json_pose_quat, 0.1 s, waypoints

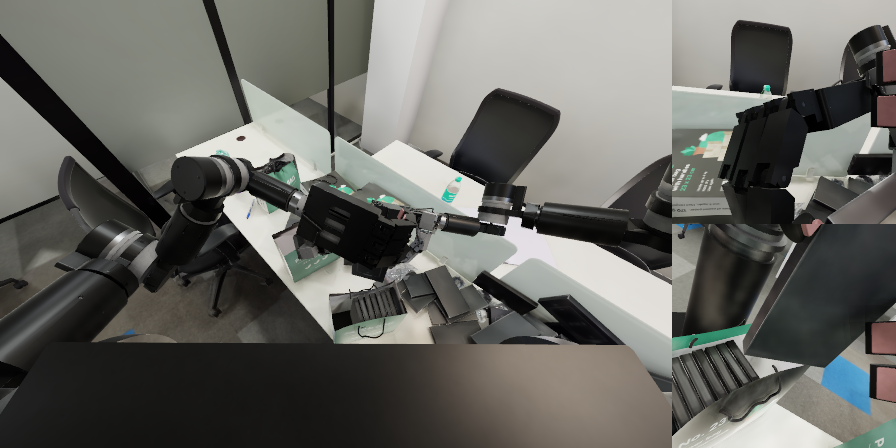R 399 -112 417, -73 64 26, 39 70 -60, 69, tips -35 88 161, 4 172 196, -23 184 162, -21 202 133. L 415 -68 497, -27 -30 -92, -21 95 -25, 73, tips -30 -94 161, 2 -184 190, -21 -193 156, -20 -211 126. Base. Camera 113 1 947, 59 0 -81, 1 -100 0
{"right": {"position": [0.399, -0.112, 0.417], "rotation": [0.795, -0.389, -0.465, -0.018], "gripper": 0.069, "thumb": [-0.035, 0.088, 0.161], "index": [0.004, 0.172, 0.196], "middle": [-0.023, 0.184, 0.162], "ring": [-0.021, 0.202, 0.133]}, "left": {"position": [0.415, -0.068, 0.497], "rotation": [0.149, 0.084, -0.975, 0.140], "gripper": 0.073, "thumb": [-0.030, -0.094, 0.161], "index": [0.002, -0.184, 0.190], "middle": [-0.021, -0.193, 0.156], "ring": [-0.020, -0.211, 0.126]}, "base": [0.000, 0.000, 0.000]}

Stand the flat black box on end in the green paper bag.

{"right": {"rotation": [0.794, -0.390, -0.466, -0.019], "gripper": 0.102, "thumb": [-0.035, 0.089, 0.160], "index": [0.020, 0.189, 0.210], "middle": [0.003, 0.210, 0.182], "ring": [0.004, 0.228, 0.152]}, "left": {"rotation": [0.148, 0.084, -0.975, 0.140], "gripper": 0.072, "thumb": [-0.031, -0.095, 0.160], "middle": [-0.022, -0.193, 0.156]}}
